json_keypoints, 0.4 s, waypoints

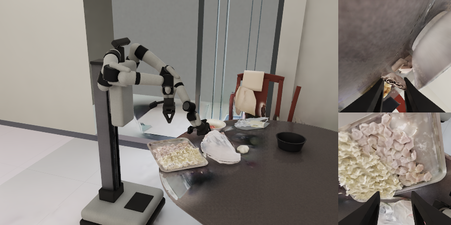R 379 -181 202, 3 1 -100, -29 96 0, 39. L 555 90 36, 46 62 -64, -15 76 63, 25. Camera 906 -1659 820, -32 88 -34, 94 34 0
{"right": {"points": [375.7, -182.4, 321.8, 387.4, -209.5, 201.8, 370.0, -153.2, 201.9]}, "left": {"points": [500.3, 15.3, 112.2, 551.8, 106.7, 49.8, 558.5, 72.6, 21.5]}}

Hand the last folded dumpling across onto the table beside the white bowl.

{"right": {"points": [375.8, -182.4, 322.0, 387.7, -210.2, 202.0, 369.9, -152.5, 202.1]}, "left": {"points": [502.8, 17.5, 107.5, 553.9, 107.4, 42.9, 559.9, 74.0, 15.8]}}
